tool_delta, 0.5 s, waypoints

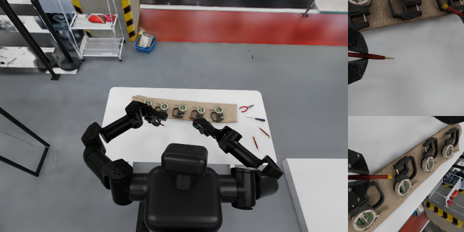R 158 1239 673, -45 58 67, 63 -33 71, 10. L -90 1235 661, 29 95 12, -34 22 -91, 10. Camera 1304, 1 86 50, 100 -1 0

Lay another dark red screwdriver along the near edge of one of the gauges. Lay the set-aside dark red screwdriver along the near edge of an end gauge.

R622404600531515451490 L390488479518494475490
